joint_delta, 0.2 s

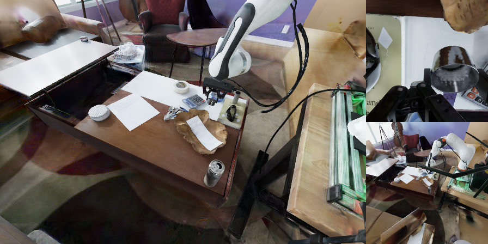R joints -9 65 -3 -104 17 169 48, 550 -136 105, 1 0 -100, 97 25 1, 54. Camera 317 521 665, 36 -55 -75, -81 -58 4

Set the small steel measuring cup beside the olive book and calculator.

R508554491564509486530460
